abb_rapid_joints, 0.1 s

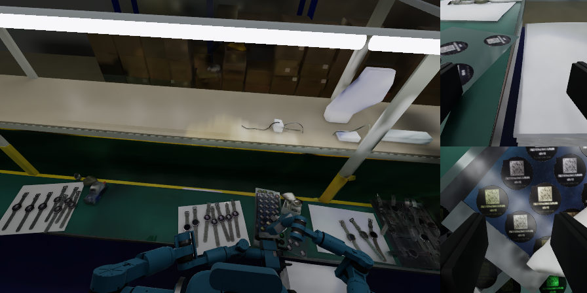R joints 147 -65 17 103 50 -79 -150, 488 -227 69, 28 25 -93, 67 -74 0, 41. L joints -124 -115 -19 37 65 20 96, 344 -318 15, 10 -96 -27, -100 -10 0, 72. Camera -73 59 1272, 70 5 -71, 9 -100 3
T_ROB_R: MoveAbsJ [146.9,-64.8,17.1,103.3,50.4,-78.6,-150.0], vmax, fine, tool0;
T_ROB_R: g_MoveTo 41.1;
T_ROB_L: MoveAbsJ [-123.5,-115.5,-19.3,37.3,65.2,20.0,96.1], vmax, fine, tool0;
T_ROB_L: g_MoveTo 72.0;

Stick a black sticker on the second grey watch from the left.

T_ROB_R: MoveAbsJ [143.4,-56.6,19.2,109.0,50.1,-78.5,-150.6], vmax, fine, tool0;
T_ROB_R: g_MoveTo 40.9;
